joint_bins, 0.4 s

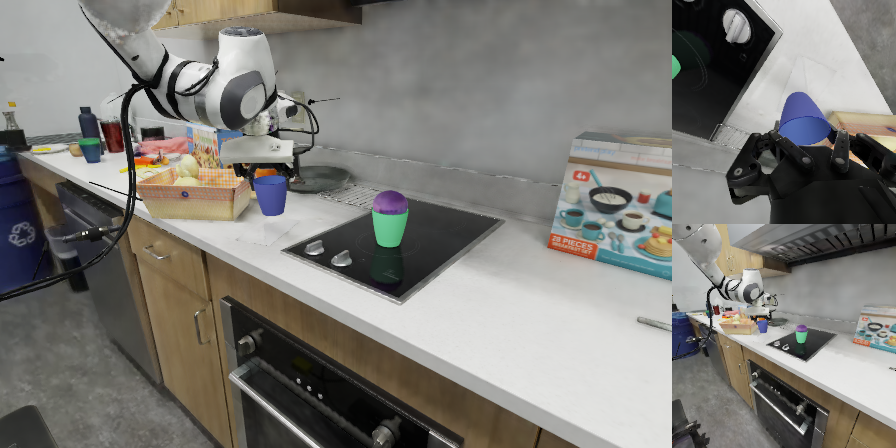R joints 7 28 15 -101 2 152 -21, 706 289 105, 34 27 -90, -63 78 -1, 77. Camera 163 -372 351, 70 60 -37, 65 -76 0

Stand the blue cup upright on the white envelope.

131 136 128 130 125 133 128 109
